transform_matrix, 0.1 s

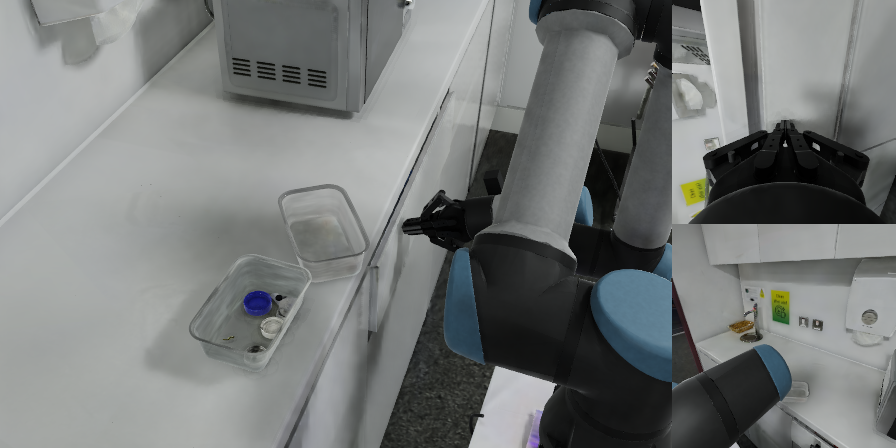R 365 -403 -88, 92 7 -38, -38 -4 -92, 1. Camera 79 621 786, 30 -71 -64, -92 -39 0
matrix: 0.076 -0.382 0.921 0.365 -0.997 -0.036 0.068 -0.403 0.007 -0.924 -0.383 -0.088; gripper: 0.001

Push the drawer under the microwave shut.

matrix: 0.079 -0.379 0.922 0.375 -0.997 -0.035 0.071 -0.401 0.005 -0.925 -0.381 -0.089; gripper: 0.000
